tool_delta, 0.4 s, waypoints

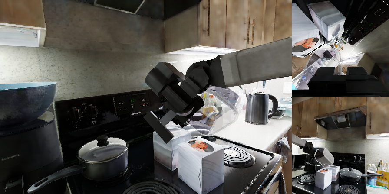R 152 90 478, 26 32 91, -61 -68 41, 5. Camera 372, -1 15 99, 100 5 0

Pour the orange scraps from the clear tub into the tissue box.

R455493530511511532495
